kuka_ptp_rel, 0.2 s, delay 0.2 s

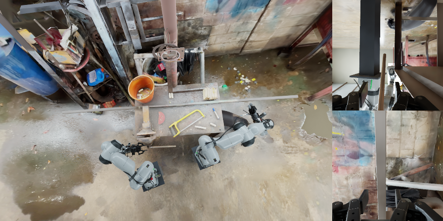R joints -87 72 -2 -72 95 96 -54, 290 -996 13, 99 -9 -7, -7 1 -100, 50. L joints 34 61 -2 -122 -42 102 1, 258 257 -91, -25 -95 -17, 97 -25 0, 50. Camera 4 -6 1889, 29 -5 -96, -34 -94 -6

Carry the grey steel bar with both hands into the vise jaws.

R: PTP_REL {A1 0.00, A2 0.20, A3 -0.03, A4 0.37, A5 -0.14, A6 -0.01, A7 0.21}
R: GRIP(49.9)
L: PTP_REL {A1 0.00, A2 -0.03, A3 0.06, A4 0.05, A5 0.04, A6 -0.03, A7 -0.03}
L: GRIP(50.5)
